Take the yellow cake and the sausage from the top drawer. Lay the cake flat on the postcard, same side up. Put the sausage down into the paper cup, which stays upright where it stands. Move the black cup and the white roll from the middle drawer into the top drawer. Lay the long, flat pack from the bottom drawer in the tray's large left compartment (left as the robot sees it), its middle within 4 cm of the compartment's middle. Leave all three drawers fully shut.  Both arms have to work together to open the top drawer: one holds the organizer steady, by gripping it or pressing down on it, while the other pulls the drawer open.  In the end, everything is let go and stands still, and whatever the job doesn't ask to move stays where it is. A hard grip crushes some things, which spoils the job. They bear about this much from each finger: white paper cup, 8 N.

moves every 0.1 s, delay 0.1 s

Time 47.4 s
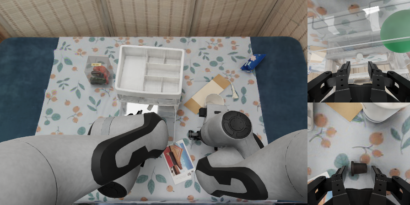C567 R543713301495599515600506493049e563560234 L491687316519564575405494529035e444556223

hold
L501504506501499499500
L502508512
L504511517501498498500
L505514522501498497500
L507518524501499497500
L508521525
L508521524
L508520522
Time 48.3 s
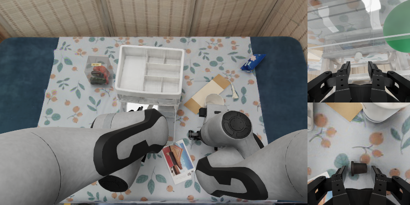C567 R543713301495599515600506493049e563560234 L492689320520563576404495529035e444558226

L506518518
L505516515
L503513512
L502511510e495509517
L502509510e495508515
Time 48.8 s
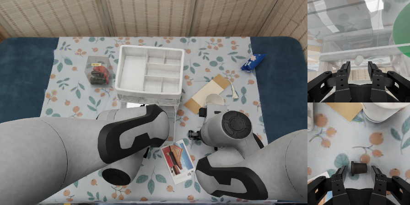C567 R543713301495599515600506493049e563560234 L493692323520563575404497528035e444560231

L502509509
L502508509501500501465
L504508507500500501465
L504506504500500500468
L503504502500500500477
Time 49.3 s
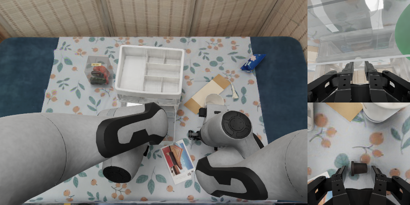C567 R543713301495599515600506493049e563560234 L493693325520562576404496528019e443562234

L501502500499500500484
L500502497499500500484
L500502497499500500484
L500502496
L500502497
L499502497
L499502497
L498499493
L497497490
L494487479
L490477467
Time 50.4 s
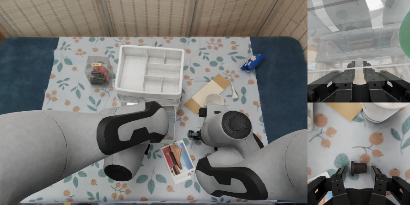C567 R543713301495599515600506493049e563560234 L494693326520562576404496528016e443562234

L488470461
L485463461
L485465474502497499490
L486469485503497499490
L489476493503497499490
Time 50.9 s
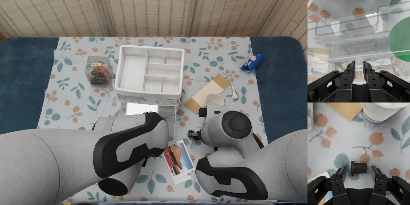C567 R543713301495599515600506493049e563560234 L493689315521565573405496531016e443557225

L491482497503497499490
L492485498503497499490
L493486499502497499490
L494487500502497499490
L496489500502498499490
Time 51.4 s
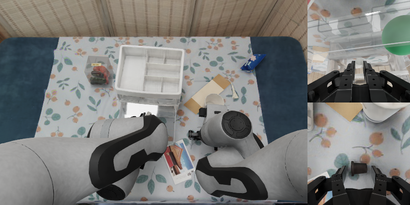C567 R543713301495599515600506493049e563560234 L492686314520564574404496529016e443556221

L497493500
L499497499
hold
L501503500
L501503501
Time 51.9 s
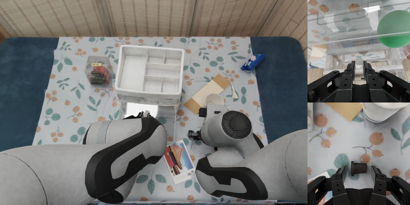C567 R543713301495599515600506493049e563560234 L490683314519562576404496528016e443554218

L502503501
L502503501
L502503501
L502503501
L502503501
L502503501
L502502501
L502501502
L502500502
L502499503
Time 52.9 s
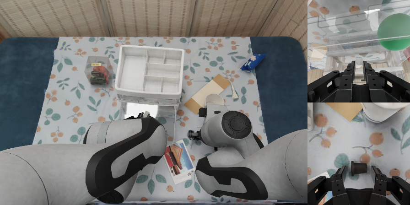C567 R543713301495599515600506493049e563560234 L490684313519563575404497528016e443555218

L502499503
L501499502
hold
hold
hold
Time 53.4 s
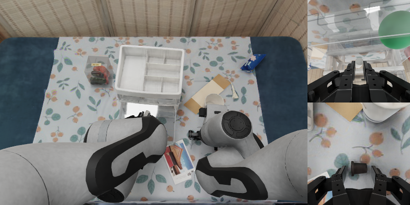C567 R543713301495599515600506493049e563560234 L491684314520563575404497528016e443555219

hold
L499497500499499500490
L498493500499497500490
L497483501496491500490
L495473500494487500490
L493460500491482500490
L492453500492482500490
L492457499494485500490
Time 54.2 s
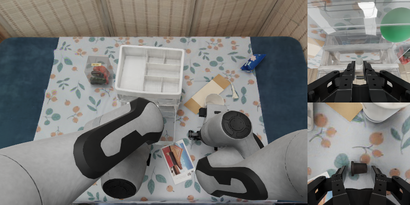C567 R543713301495599515600506493049e563560234 L490678315507569572401500511016e443554215

L491458497494486500490
L489468494495489500490
L486469491494487501490
L485475490495489501490
L484471491494486501490
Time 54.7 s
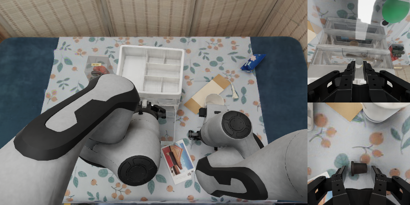C567 R543713301495599515600506493049e563560234 L490667317498574567400502495016e442551206

L485476490496489502490
L485470490494486502490
L484470496492482501490
L483469503490479500490
R500493500 L485474516489478498490
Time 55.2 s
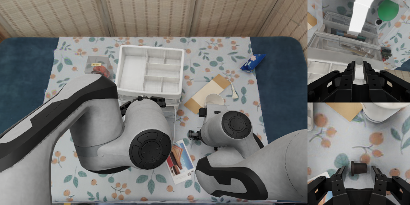C567 R543713301495599515600506493049e563560233 L488657318487580559403502476016e442551199

R500485500 L487481527488478496490
R499477496499500498534 L489489536486478495490
R500471492498499497534 L492497542485478494490
R500474478493499493532 L495502546484478494490
R498480464489500490523 L497504548484478493490
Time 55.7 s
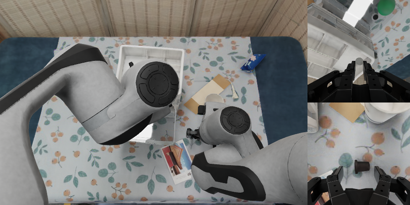C567 R542709301496599512600505491065e563558229 L482650327477588542414503449015e443551205

R494485453487500487514 L498503547485479493490
R490488448487501486505 L499502546486480493490
R491491457491501488500 L500500536489484494490
R482491465496501488500 L501503529491487495490
R476492470501500486500 L502506523493488495490
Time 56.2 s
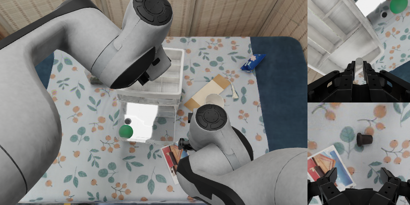C567 R538705287510599496599490492083e556554220 L479651342476594523429499430015e444557224

R479494477503499488500 L502505516494490496490
R472494483507498487500 L502509511496492497490
R469494489511498488500 L502512507497494498490
R469495493513498488500 L502513503498496498490
R465493498517497490500 L501514501498497498490
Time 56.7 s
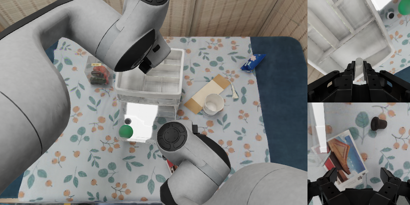C567 R526704279523597502597477493083e551553216 L479655347477596516434497425015e444561233

R463491503520496492500 L501514501499497498490
R464489509523495497500 L501512501
R466488512525494500500 L501511502
R469487514526494503500 L500508502
R469486515527494505500 L499507502
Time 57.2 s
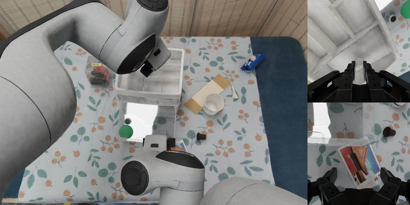C567 R512701280529592528596473492083e548553214 L479662347477596513436496424015e445563236

R470486513525494506500 L499504501
R470487512524493506500 L499505501
R476488510519494505500 L499505501
R481490510515496503500 L499505501
R487491513509498502500 L498505501501499499514
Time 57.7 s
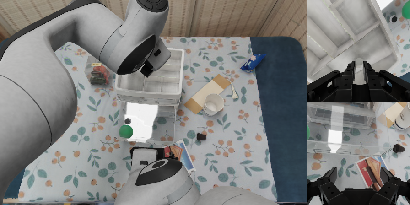C567 R501697284519580556598482492083e546553213 L479662347478597514436496423015e445563236

R491492517506498501500 L498505501501499499513
R496495521503499501500 L499506501500499499513
R499498524 L499504500500499498506
R503502531 L500502499497499494500
R505505537 L502500497494499490500
